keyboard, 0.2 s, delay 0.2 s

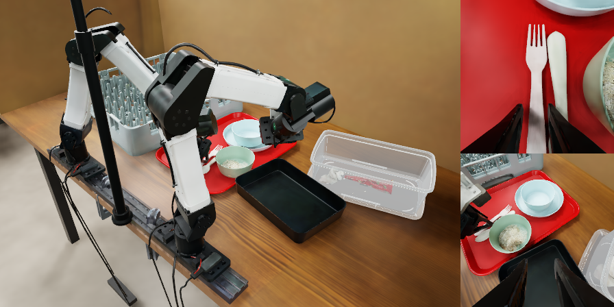R 112 527 828, -14 68 72, 98 1 18, 32. L -89 685 942, 28 87 41, 84 -1 -55, 29. Camera 711, 0 58 82, 100 0 0

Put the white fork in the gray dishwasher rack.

R> x1 L> a1 r2 s1 x1
